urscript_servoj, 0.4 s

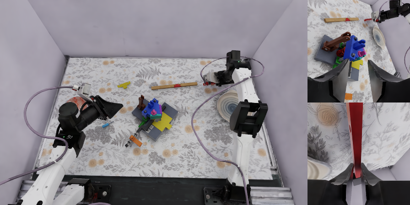R joints -4 150 140 -61 0 -103, 582 -382 51, 32 -3 -95, 94 16 31, 12. L joints -2 64 36 15 37 -39, 328 172 234, 76 -63 -18, -35 -62 71, 34. Camera -5 10 909, 46 2 -89, 2 -100 0
servoj([-0.0770, 2.6188, 2.4374, -1.0689, -0.0001, -1.7964]) # right
rq_move(222) # right
servoj([-0.0402, 1.1154, 0.6352, 0.2538, 0.6528, -0.6733]) # left
rq_move(163) # left

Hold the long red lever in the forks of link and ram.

servoj([-0.0578, 2.5798, 2.3930, -1.0589, 0.0176, -1.7427]) # right
rq_move(255) # right
rq_move(161) # left
